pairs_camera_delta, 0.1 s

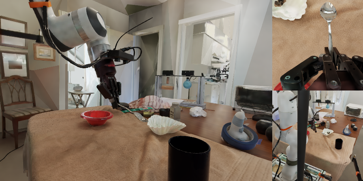R -74 53 531, 29 96 -2, -37 9 -92, 13. Camera 239, 4 -99 -9

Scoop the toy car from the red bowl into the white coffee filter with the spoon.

position x=-23 y=+32 z=-9 rotation rx=-0.4 ry=+1.2 rz=-8.4 grip=-13
